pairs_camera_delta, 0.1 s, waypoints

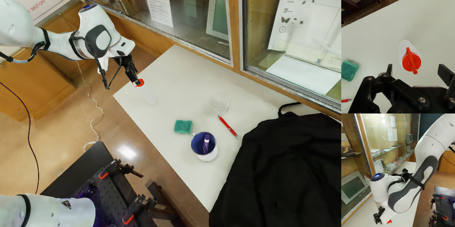R -161 -172 844, 33 53 78, -26 -75 61, 88. Camera 703, -33 -53 -78

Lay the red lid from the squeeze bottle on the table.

position x=+3 y=+8 z=+6 rotation rx=+0.4 ry=-0.6 rz=+0.3
